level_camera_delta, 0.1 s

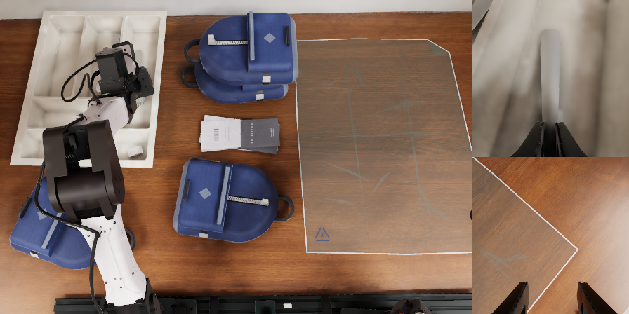R 494 684 100, 37 87 33, 66 0 -75, 35. L -264 873 516, 0 72 70, 97 -16 17, 9. Camera 896, -2 95 32, 100 2 0

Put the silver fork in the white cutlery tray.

R500500500500500500499 L499495500501500500491
